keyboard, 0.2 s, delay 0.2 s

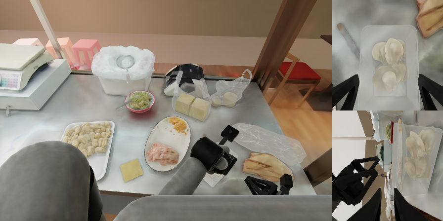R 290 584 232, -68 3 74, 3 100 -2, 16. L 192 554 309, 41 82 40, 70 0 -71, 75. Base. Camera 681, 0 71 71, 100 0 0

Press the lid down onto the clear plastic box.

R> x1 L> a13 r16 s12 z5
